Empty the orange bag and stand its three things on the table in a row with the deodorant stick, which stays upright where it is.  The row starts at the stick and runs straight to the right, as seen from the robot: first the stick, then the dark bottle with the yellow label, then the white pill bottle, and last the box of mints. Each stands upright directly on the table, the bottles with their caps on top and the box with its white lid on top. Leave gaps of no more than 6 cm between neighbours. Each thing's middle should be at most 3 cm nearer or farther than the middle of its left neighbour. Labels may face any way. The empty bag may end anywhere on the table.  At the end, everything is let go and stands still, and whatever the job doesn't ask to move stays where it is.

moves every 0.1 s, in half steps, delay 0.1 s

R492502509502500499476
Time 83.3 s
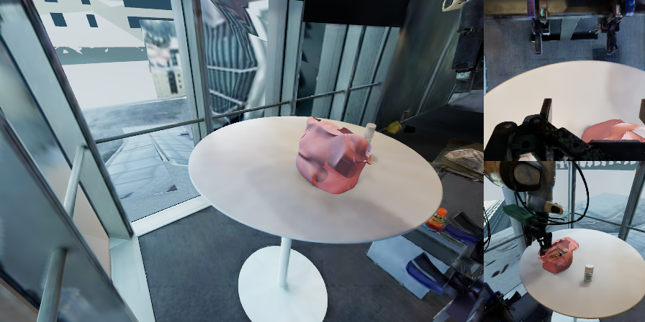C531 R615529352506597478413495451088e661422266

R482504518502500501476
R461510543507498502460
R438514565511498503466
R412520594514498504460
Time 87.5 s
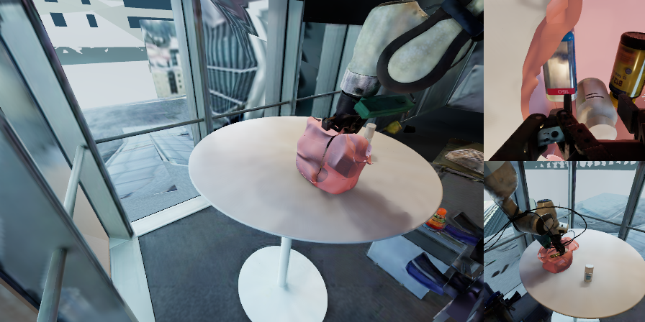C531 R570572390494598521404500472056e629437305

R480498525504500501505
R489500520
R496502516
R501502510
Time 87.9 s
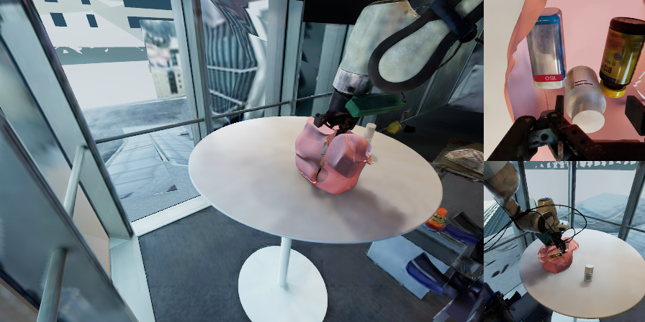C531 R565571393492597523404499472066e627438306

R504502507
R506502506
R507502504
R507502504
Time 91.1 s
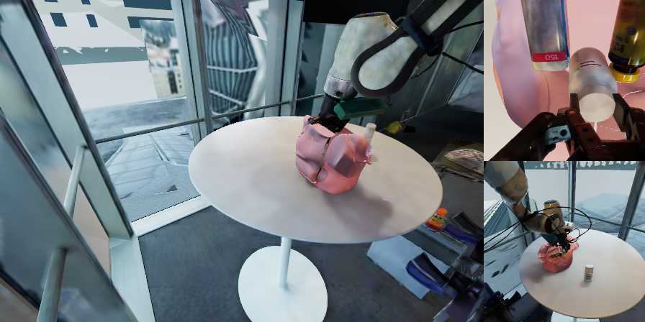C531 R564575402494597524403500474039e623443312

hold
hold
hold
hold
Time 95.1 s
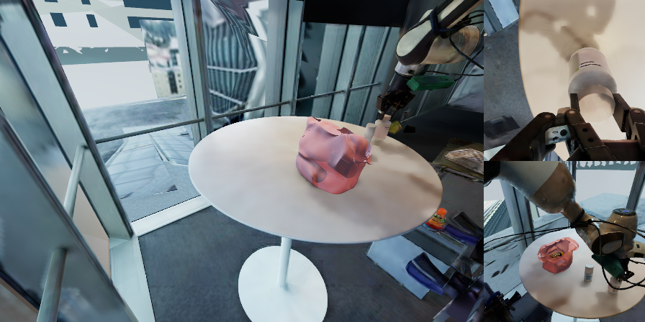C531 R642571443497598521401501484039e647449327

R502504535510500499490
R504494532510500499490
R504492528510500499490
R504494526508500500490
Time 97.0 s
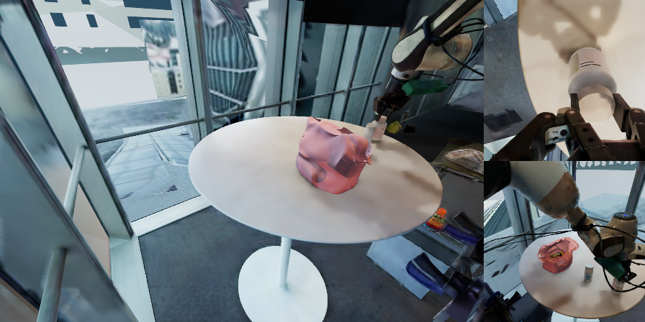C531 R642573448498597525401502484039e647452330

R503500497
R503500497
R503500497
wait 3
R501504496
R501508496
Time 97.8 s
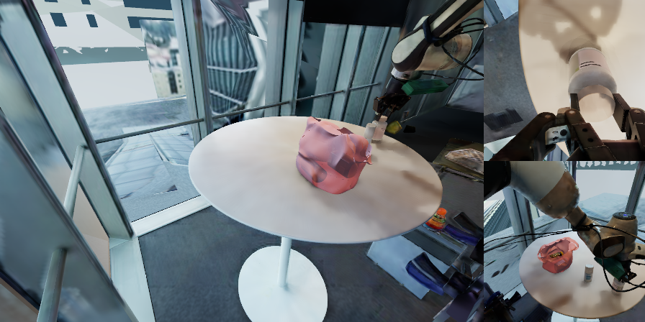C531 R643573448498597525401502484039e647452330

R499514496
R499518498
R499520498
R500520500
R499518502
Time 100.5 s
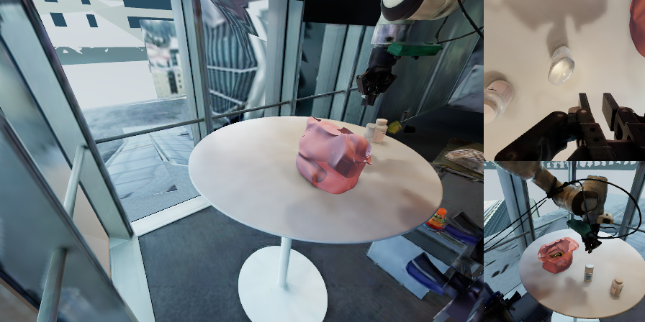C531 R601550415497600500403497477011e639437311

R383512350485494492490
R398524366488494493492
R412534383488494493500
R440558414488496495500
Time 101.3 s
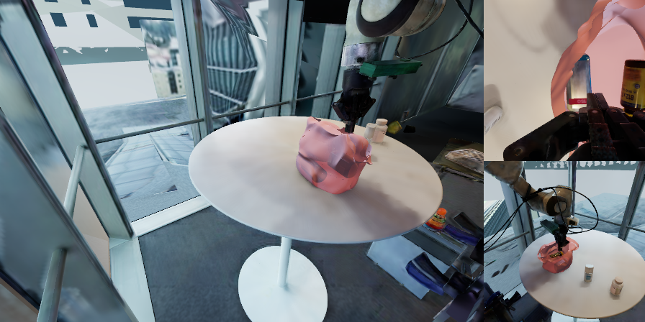C531 R579564387505599488404501473013e631437308

R486590502494498502523
R487562506495494504540
R489538512495492504534
R494520514495490506538
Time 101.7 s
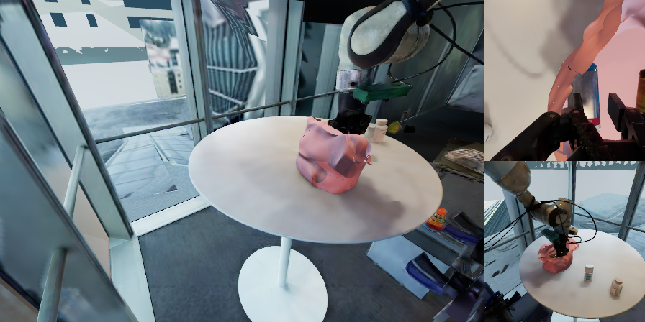C531 R579575386507599486404503473037e628442312

R498512515495488506529
R502510512495488506519
R503508510495488504510
R500508506495488504500
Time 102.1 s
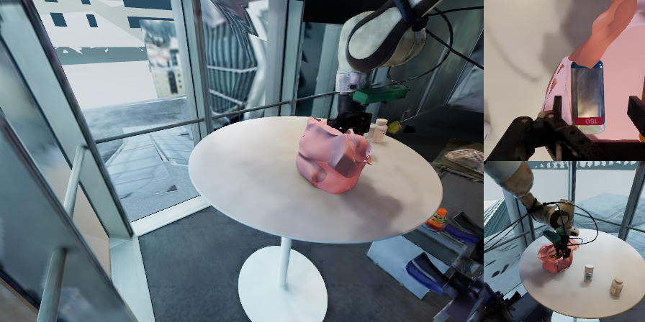C531 R581576388507599486405502470071e628443314

R497508505495490504500
R495508504495490504500
R494506502495492504500
R494506502495492504500
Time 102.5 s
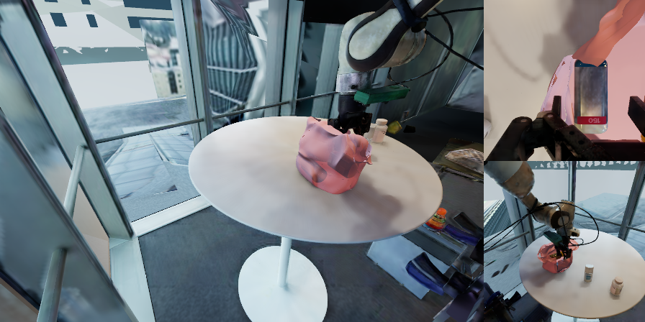C531 R581577388507599486405502469071e628443314

R494506500495494504500
R494504500496494501500
R494504500
R496502499
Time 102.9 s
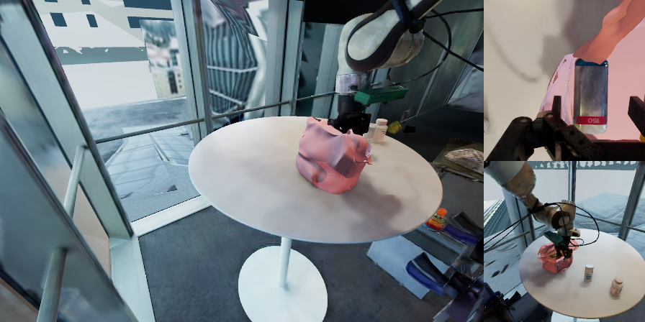C531 R581577389506599484406501466071e628444315

hold
hold
hold
hold
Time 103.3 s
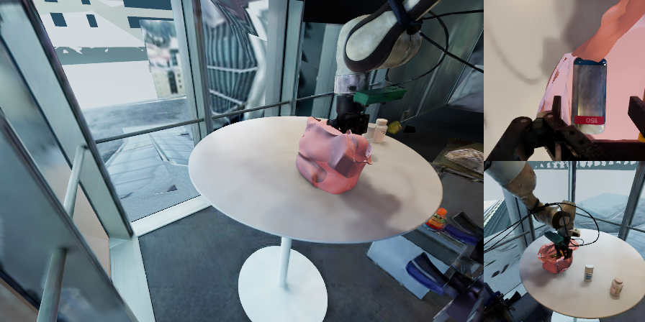C531 R580578389507598484406500465071e627445316

R501502498
R501508498498502501500
R503520495496502501500
R502532493494500500500
R500542492489500499500
R498550494484500496500
R494546500477502494500
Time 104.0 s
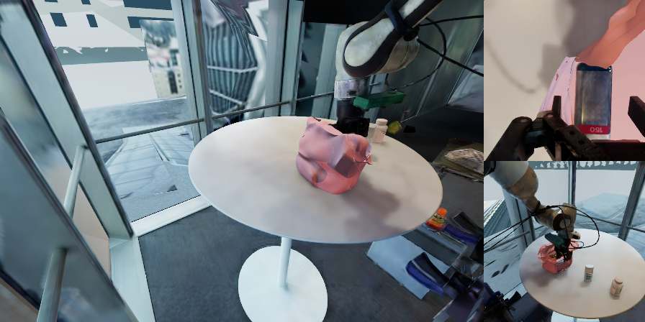C531 R582581387508598481407501464071e627447318

R491544505473502494500
R486534510470502492500
R484526515470502492500
R482520516477502494500
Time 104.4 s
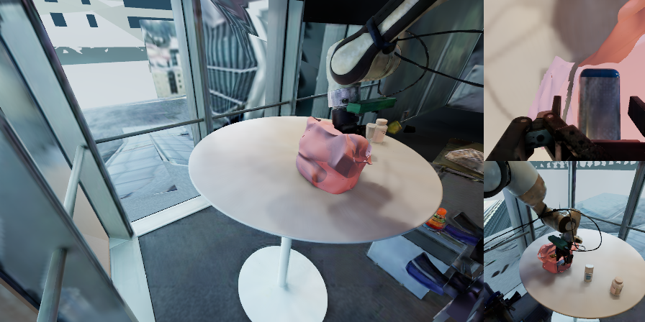C531 R583587386514593466407501464071e624455324

R482516516482502497500
R485512511489502499500
R486508509494502500500
R489504505
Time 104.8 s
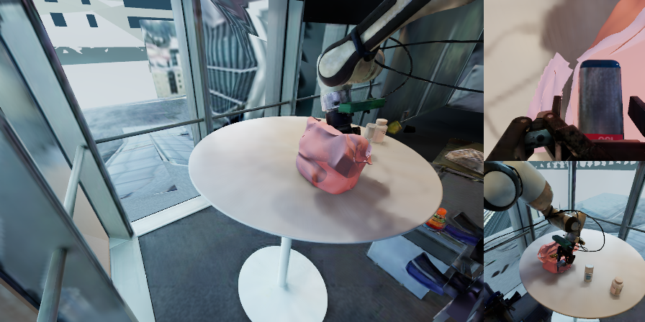C531 R582588388516590459407500464071e622462328

R490502503
R490502503499502502460
R494502500501502502460
R496502501501502502460
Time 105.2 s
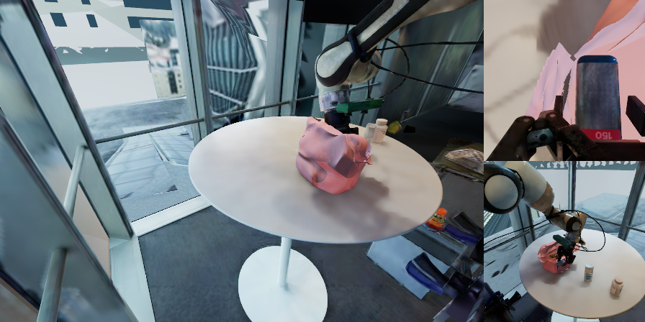C531 R581588388515590459406500465062e622463329

R500502500500500500460
R500502500500500500460
R500500500500500500460
R500500500500500500460
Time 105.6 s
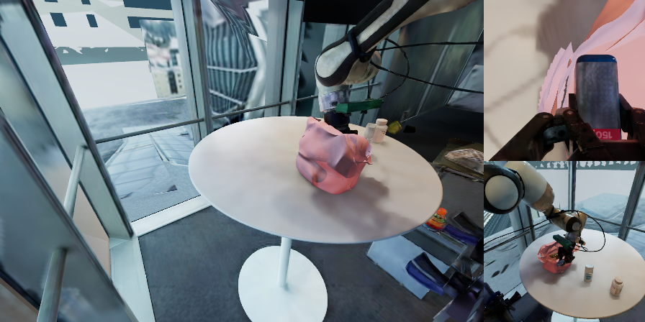C531 R580589388515590458406499465042e622463329

R500500500500500500460
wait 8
R500492500505502503490
R499484498507502504490
R497464497517504509490
R496444495527504515490
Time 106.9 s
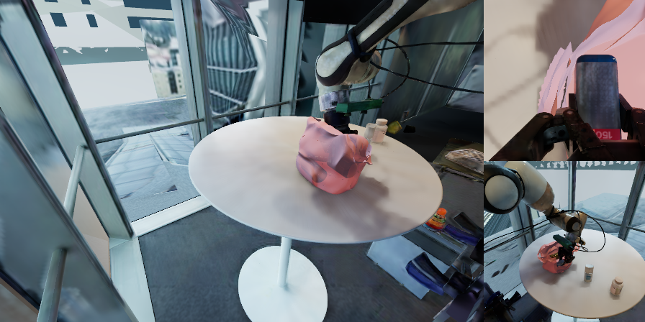C531 R580588389513591460406498466042e622461328

R499412490539502519490
R504384478544502522490
R510356470545500524490
R515342462543498524490
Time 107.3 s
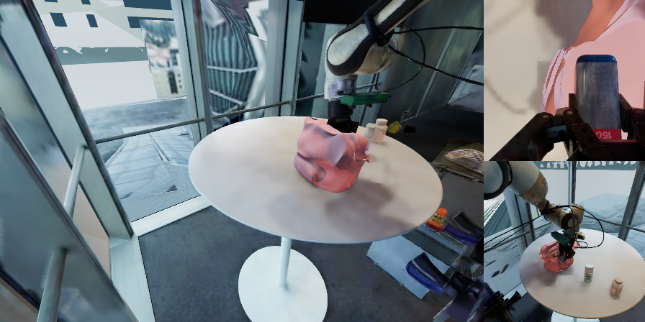C531 R577580393505597475406496466042e626452322

R533340465540492528490
R547346469538488528490
R577368478539478530490
R603388489539472532490
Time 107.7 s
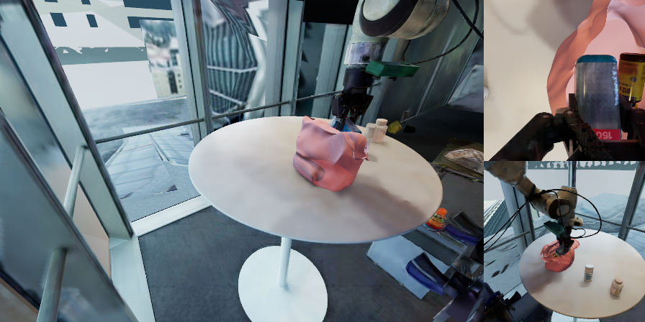C531 R578558393492599494408490461042e635435307

R632418499539466532490
R650438504539464530490
R653454507540462528490
R649462509540460528490
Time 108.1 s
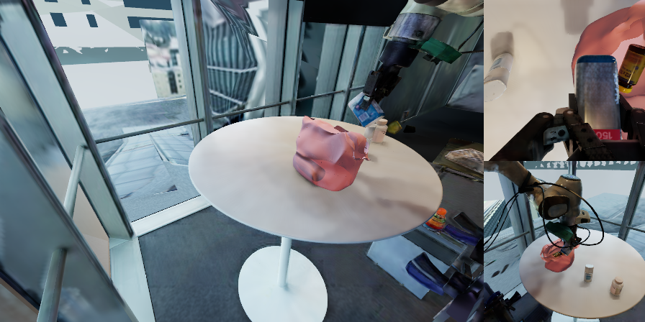C531 R598545398472596509420482443042e648427293

R641466511539460526490
R638466514541460525490
R639468522541462525490
R639470524539460526490
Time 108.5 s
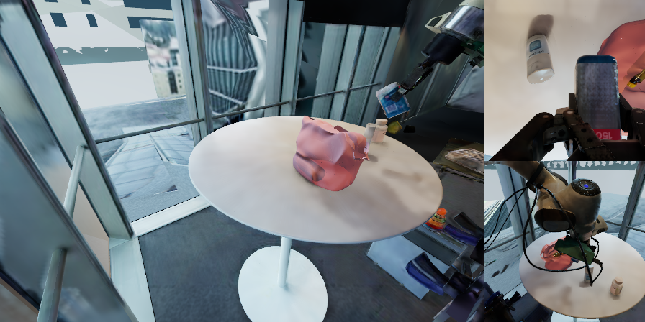C531 R620541403455587519436483425042e655425289

R631478539537462526490
R623484560536464529490
R603504596534470527490
R586528622529476525490
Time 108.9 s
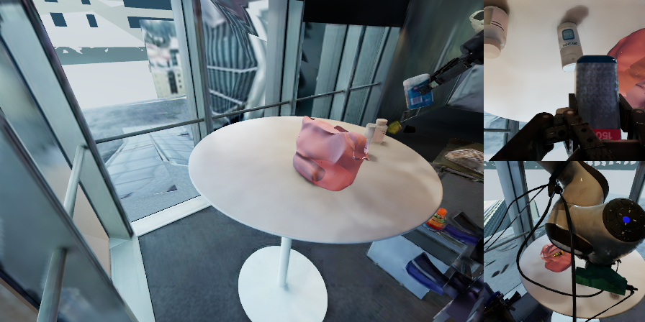C531 R638537409440576525451489414042e659426293

R567552645524482524490
R556568656520484523490
R552576662518486524490
R555576665516488524490
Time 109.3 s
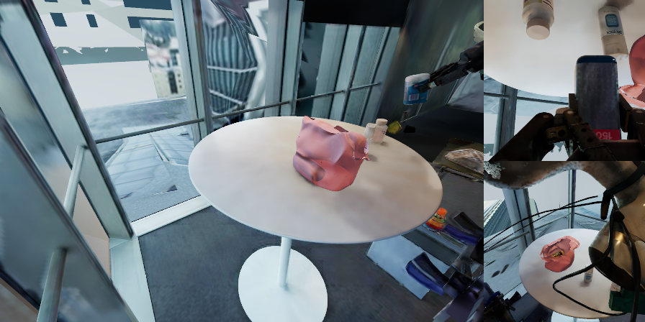C531 R649540428428563529459495409041e662436312

R553574659516490524490
R551574654516490524490
R541582628515492523490
R530592606512494519490
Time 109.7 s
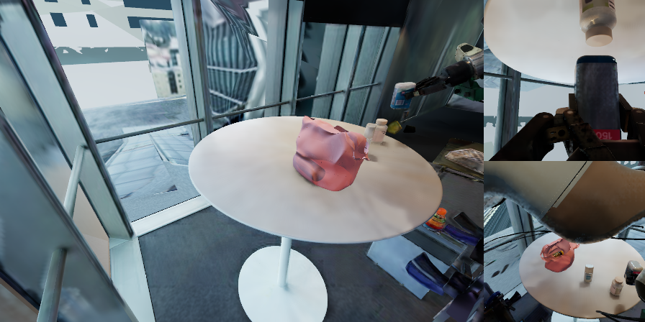C531 R657552451419550531464499407041e669458333

R515606571509496514490
R504614547505496509490
R494610523502498506490
R490602509
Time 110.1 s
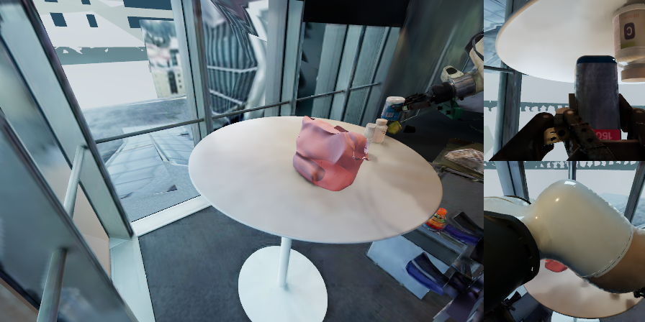C531 R658570458416546530467500406041e674476342

R493580504
R499562502
R504538505
R509522508
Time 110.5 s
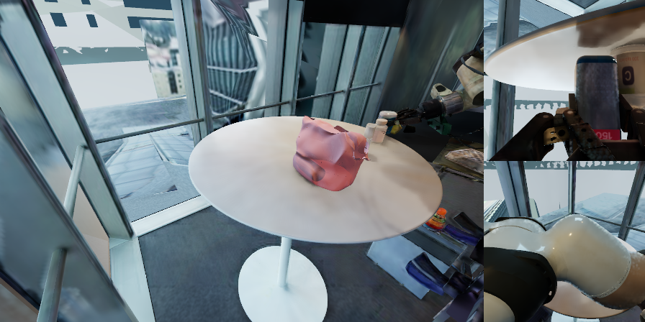C531 R655582456415544528469500405041e675485344

R511508509502506499490
R512502511502506499490
R512500511502506499490
R510502512500506500490
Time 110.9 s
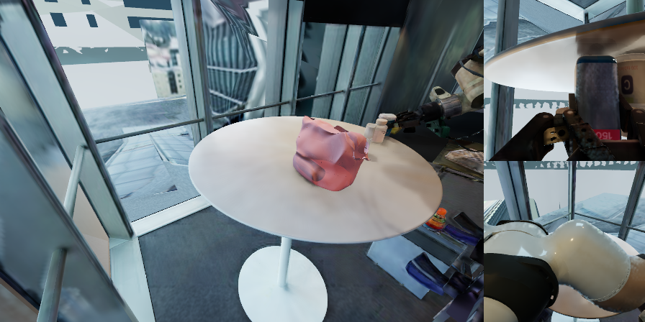C531 R655582456415544528469500405041e675486345

R509502510500506500490
R509504510500506500490
R508504506
R507502502
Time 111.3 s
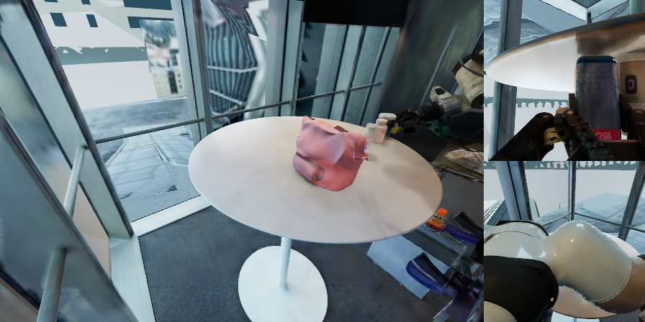C531 R656582458415544530467501406041e676486345

hold
hold
hold
hold
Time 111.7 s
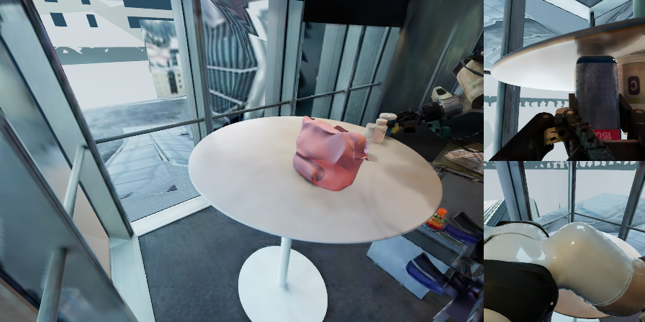C531 R657583458415543531466501406041e676486344

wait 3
R499506498
R499510498
R499514498
R499518498
R499520498
R500520500
R500520500
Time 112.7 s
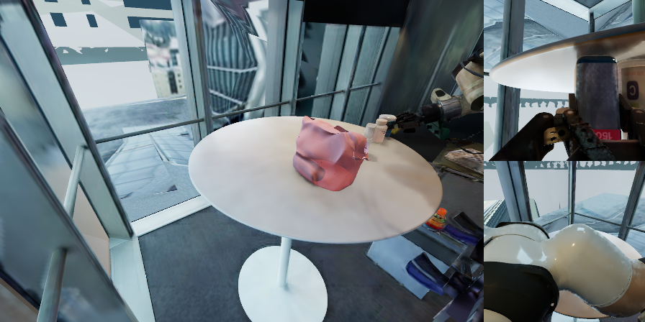C531 R657584457415544531466500406041e676487345

R501520502
R501520504
R501522504
R500500500500500500490
